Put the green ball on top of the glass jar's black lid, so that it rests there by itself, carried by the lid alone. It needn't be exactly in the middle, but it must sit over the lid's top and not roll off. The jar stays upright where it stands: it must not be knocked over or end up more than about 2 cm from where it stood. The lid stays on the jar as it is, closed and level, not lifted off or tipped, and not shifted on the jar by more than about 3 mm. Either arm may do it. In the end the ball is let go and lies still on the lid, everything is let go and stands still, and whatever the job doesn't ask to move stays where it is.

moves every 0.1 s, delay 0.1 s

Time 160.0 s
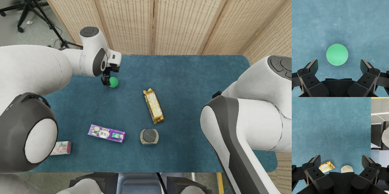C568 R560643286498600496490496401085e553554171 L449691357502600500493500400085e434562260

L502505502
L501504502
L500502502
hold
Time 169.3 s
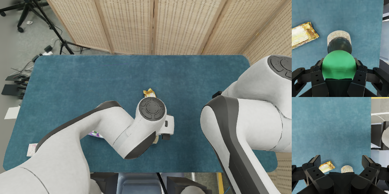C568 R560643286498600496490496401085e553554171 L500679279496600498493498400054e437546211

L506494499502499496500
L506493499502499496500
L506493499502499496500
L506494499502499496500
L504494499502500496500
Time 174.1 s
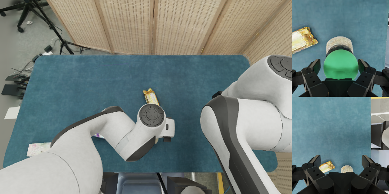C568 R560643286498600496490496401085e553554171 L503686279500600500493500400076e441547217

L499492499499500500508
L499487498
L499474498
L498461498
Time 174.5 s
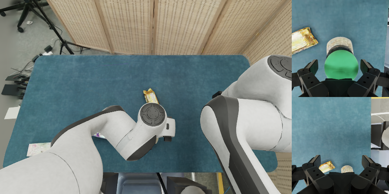C568 R560643286498600496490496401085e553554171 L503686280500600500493500400085e440547216

L497449498
L496442497
L494448496
L494458494
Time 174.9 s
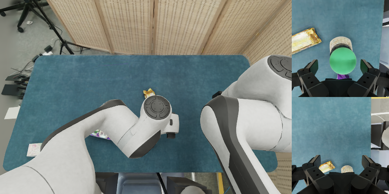C568 R560643286498600496490496401085e553554171 L504675281498600499494499400085e438547210

L494473492
L496484491
L497491491
L497494491499501498500
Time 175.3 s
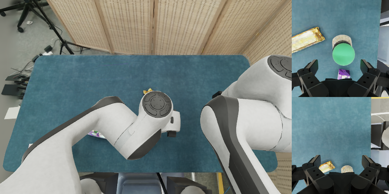C568 R560643286498600496490496401085e553554171 L503668281498600501494501400085e435547204

L497494491499501498500
L497494491499501498500
L497494492
L497494494
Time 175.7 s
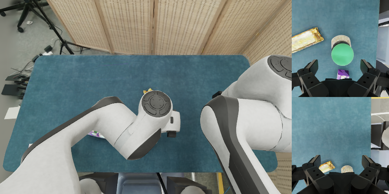C568 R560643286498600496490496401085e553554171 L504668280499600500494500400085e434547204

L496496495
L496499496
L497501498
L499502500
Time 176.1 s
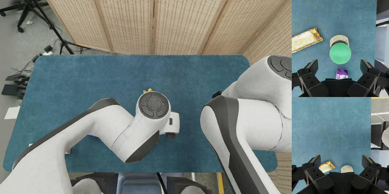C568 R560643286498600496490496401085e553554171 L503666279500600500494500400085e432547201

L501502501
L502502502
L502501502
L502501502
L502501502
L502501502
L502501502
L502501502
L502502502
L502502502
L501502501
L501502501
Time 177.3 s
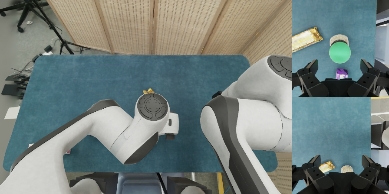C568 R560643286498600496490496401085e553554171 L502666279500600501494501400085e432547201

L501502501
L501502501
hold
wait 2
L501498501
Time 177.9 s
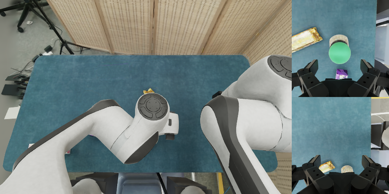C568 R560643286498600496490496401085e553554171 L503667279500600500494500400085e432547201

L501498501
L501498501
hold
hold
hold
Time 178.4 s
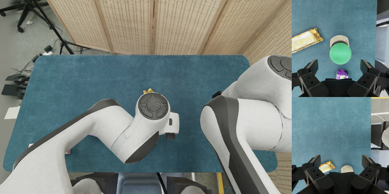C568 R560643286498600496490496401085e553554171 L503666279500600500493500400085e432547201

done
